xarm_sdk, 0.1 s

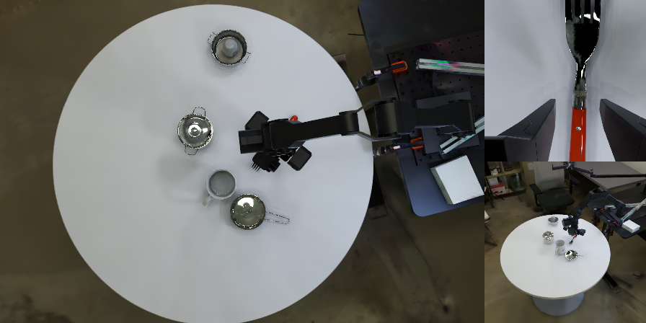R 434 -28 35, -1 0 -100, 66 -75 0, 33. Camera 546 57 1468, -1 -3 -100, -99 17 0
arm.set_servo_cartesian([434.4, -28.4, 35.2, -179.9, 0.4, 41.3])
arm.set_gripper_position(325)

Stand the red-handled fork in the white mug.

arm.set_servo_cartesian([435.7, -30.0, 27.1, -179.9, 0.4, 41.3])
arm.set_gripper_position(258)
